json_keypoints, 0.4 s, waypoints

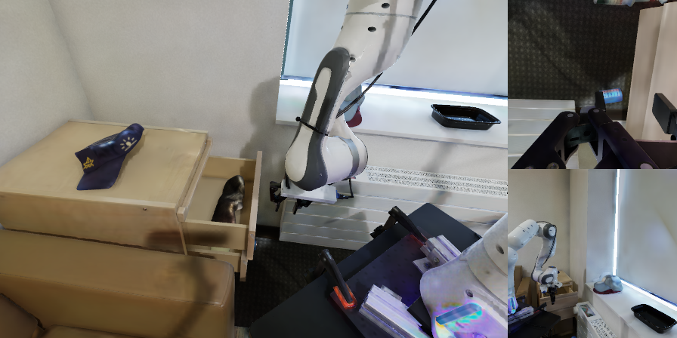R 419 24 -84, 7 9 -99, 58 80 11, 52. Camera 61 409 485, 63 -45 -63, -53 -84 6
{"arm": {"points": [410.8, 13.2, 35.5, 397.8, -5.1, -87.9, 440.1, 53.2, -79.7]}}

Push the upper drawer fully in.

{"arm": {"points": [413.8, 9.2, -136.8, 408.9, 2.1, -261.7, 450.2, 58.6, -246.0]}}
